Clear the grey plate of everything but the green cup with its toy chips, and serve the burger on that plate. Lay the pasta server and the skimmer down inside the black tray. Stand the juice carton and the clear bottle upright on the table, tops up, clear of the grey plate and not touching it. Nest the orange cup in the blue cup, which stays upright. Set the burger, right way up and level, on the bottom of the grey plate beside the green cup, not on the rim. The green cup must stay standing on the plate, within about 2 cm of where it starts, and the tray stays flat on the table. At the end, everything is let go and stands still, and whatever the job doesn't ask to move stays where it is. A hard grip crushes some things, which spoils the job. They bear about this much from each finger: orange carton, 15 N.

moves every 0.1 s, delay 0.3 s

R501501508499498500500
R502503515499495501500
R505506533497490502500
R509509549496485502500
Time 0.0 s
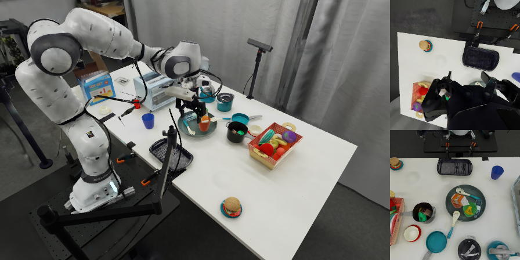C541 R492676457500598482418510556088e397566410

R514512565495481503500
R517514575494478504500
R519516579493477504500
R520517580492477505500
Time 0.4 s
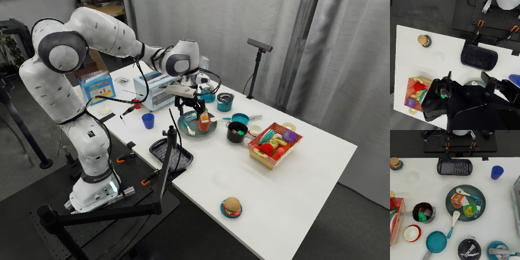C541 R491678466501598480413510547088e401567414

R521516579492476505500
R522515579491476505500
R523514578491476504500
R523514578491476504500
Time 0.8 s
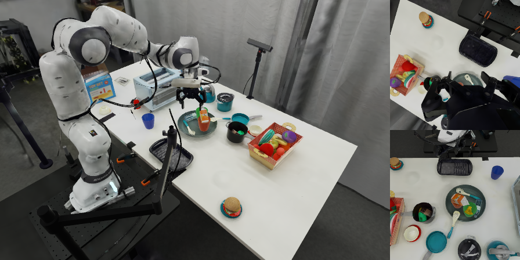C541 R493683489503597476404509525088e411570428

R523514579491476504500
R523514580491476504500
R523513576492477503500
R523513573492479503500
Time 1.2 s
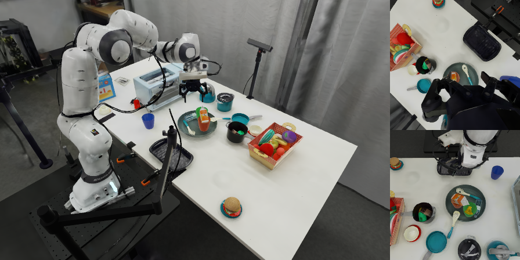C541 R497688514506595470400505497088e422581446

R521510558493483502500
R519507546495487501500
R516502529497492501500
R513498516498496500500
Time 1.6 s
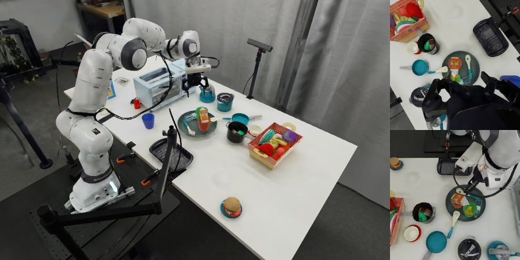C541 R499692533510594466403502477088e428592459

R510494507
R507493503
R506493502
R505494501
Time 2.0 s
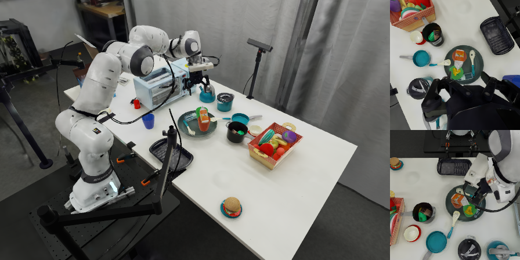C541 R502695542511593465405500469088e432602467

R504497501
R502499501
hold
hold
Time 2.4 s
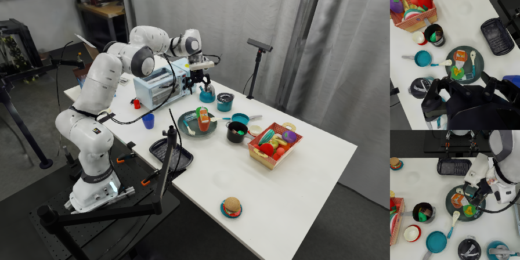C541 R503694542512593464405500468088e432603467

hold
hold
hold
hold
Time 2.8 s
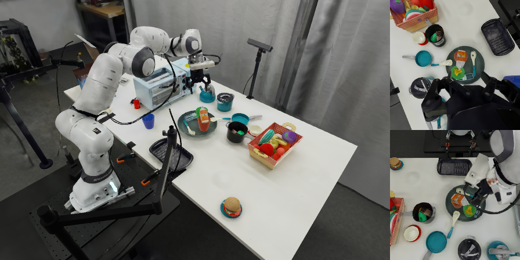C541 R504694542512592464405500468088e432604468

R502505496500502500472
R505511493500504501472
R509526487501508501475
R512539482502511501485
R512552479503512501495
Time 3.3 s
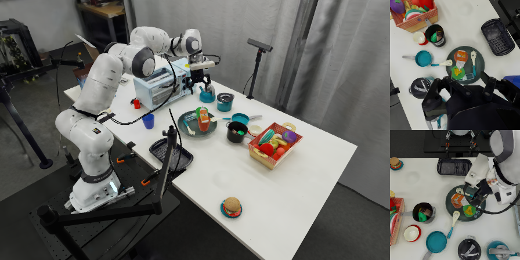C541 R504694542512592464405500468081e433604468

R511560479504512501500
R505557481504509501500
R500550485504507501500
R497537490504505500500
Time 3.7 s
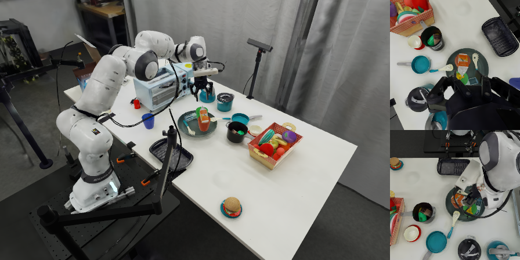C541 R509704536509592462403499475061e436607467

R495527493504504500500
R495518495504503499500
R496514495503503499500
R496509496503504499500
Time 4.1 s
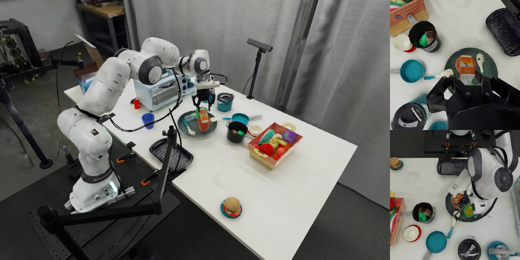C541 R511719531506592462402497479061e439611467

R497506497503504499500
R498504499503503499500
R498504499503503499500
R498504499503503499500
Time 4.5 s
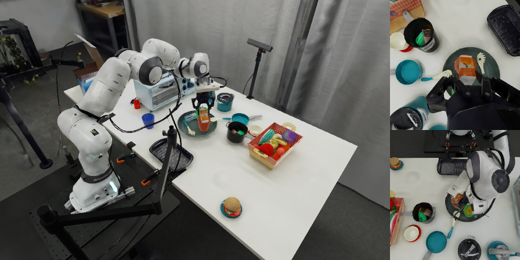C541 R510722530506592462402497479061e440611467

R498504499503503499500
R497503499503503499500
R496500498
R495497499
R496495499
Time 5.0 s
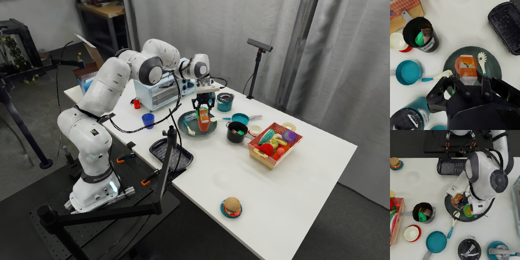C541 R511723530506593464402498481061e440610467

R497495500
R499497500
hold
R501502499
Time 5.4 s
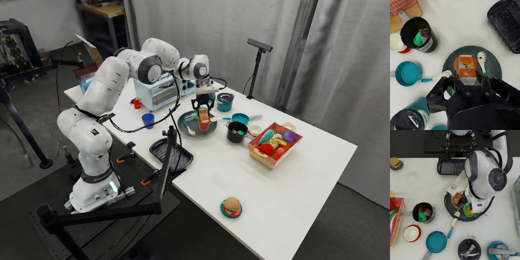C541 R510723530506593464402499482061e439609467

R501503500
R501502501
R501501501
R501501501
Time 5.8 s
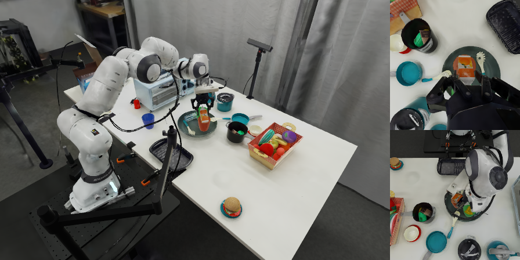C541 R509722529506593464402499482061e439608466

R501501501
R501501501
R501501501
R501501501500500501480
R501501501500500501480
R501501501500500501483
R501501501500500501493
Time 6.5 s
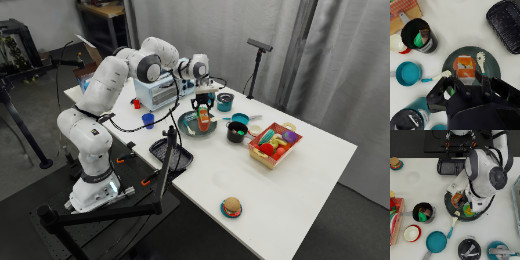C541 R509722529506593464402499482059e439608466

hold
hold
hold
hold
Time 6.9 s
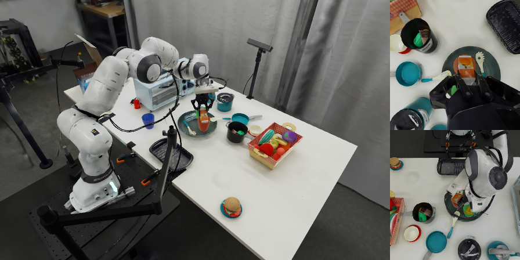C541 R509722529506593464402499482040e439608466

hold
R500489500
R499478500
R498467500
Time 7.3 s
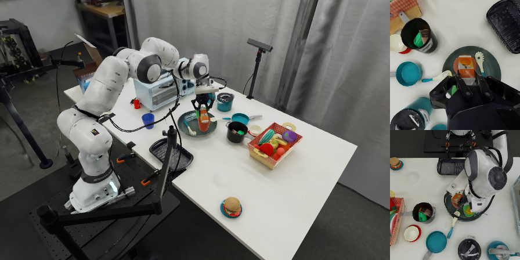C541 R510723530505593465402499482040e439609466

R497459499
R496466497
R495476496
R494486495
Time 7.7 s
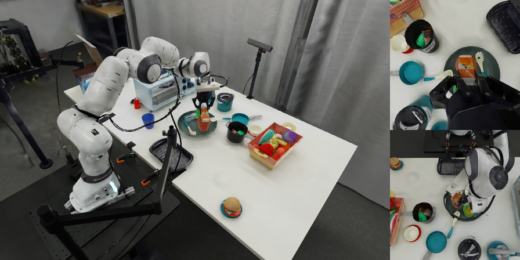C541 R511719530505593465402499482040e439608466

R494492495
R494494495
R494494495
R495494495
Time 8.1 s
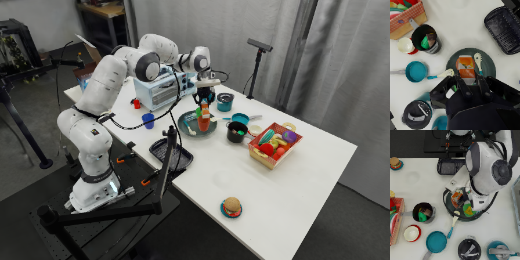C541 R511713531506594465402499482040e438606465

R496494496
R497496496
R497498496
R498500497
